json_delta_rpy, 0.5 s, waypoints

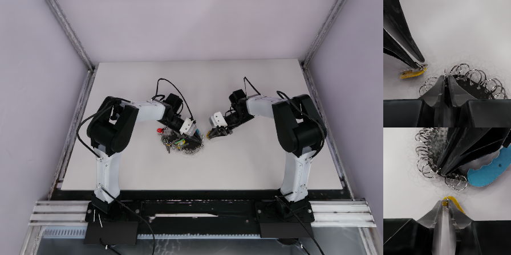R 305 -60 45, -27 84 -47, 89 40 21, 3. L 283 -7 43, -39 -84 -38, -86 48 -19, 2. Camera -115 -1 853, 49 3 -87, 0 -100 -3

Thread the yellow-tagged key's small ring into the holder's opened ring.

{"right": {"position": {"x": -10.0, "y": 4.6, "z": 4.1}, "rotation": {"roll": -15.5, "pitch": -14.5, "yaw": 3.3}, "grip": 0.00}, "left": {"grip": 0.00}}
